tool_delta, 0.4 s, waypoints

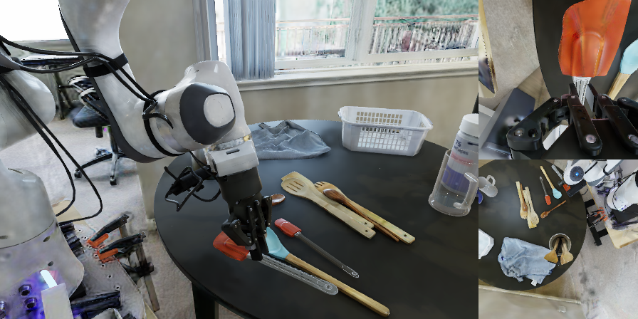R 29 413 427, 25 92 -29, 57 10 82, 18. Camera 495, -1 46 89, 100 2 0

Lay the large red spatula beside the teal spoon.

R510510539497500496482
